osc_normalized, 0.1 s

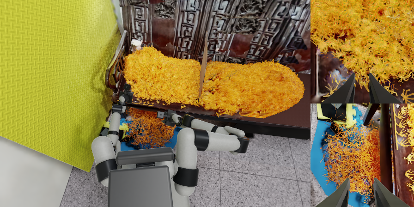R 371 -101 92, 35 55 -76, 94 -23 26, 32. L 610 111 69, 75 -43 -51, -50 -86 -2, 18. Camera -135 -32 1227, 48 -2 -88, -7 -100 -2

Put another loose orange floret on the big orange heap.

[0.000, 0.000, 0.000, 0.000, 0.000, 0.000, 0.24, 0.018, -0.092, 0.024, -0.016, -0.003, 0.015, 1.00]
